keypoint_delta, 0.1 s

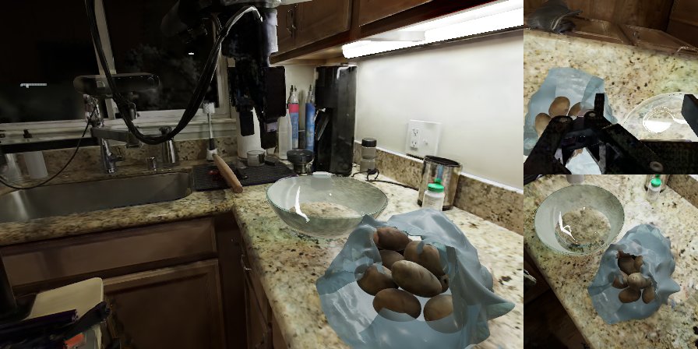R -8 74 400, 5 99 10, -41 -7 91, 75. Camera 361, -1 31 95, 100 3 0

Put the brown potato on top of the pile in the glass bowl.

R574535493502494489537503492
